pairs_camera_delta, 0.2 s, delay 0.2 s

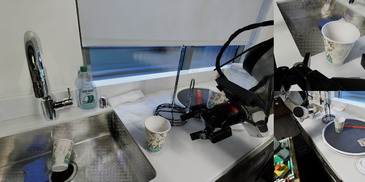R 153 117 425, -93 35 12, -3 -40 91, 85. Camera 392, 5 -91 -41

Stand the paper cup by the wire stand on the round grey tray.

position x=-8 y=+15 z=+13 rotation rx=+0.5 ry=+5.0 rz=+5.4
